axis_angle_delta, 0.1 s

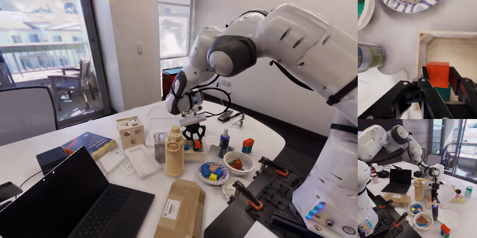R 558 -87 84, -36 -7 -93, 59 75 -28, 33. Camera 44 530 667, 65 -60 -48, -67 -74 1

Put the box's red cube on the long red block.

position: 0.1 0.0 0.3; rotation: -0.06 -0.50 0.86 0.1; gripper: 0.0
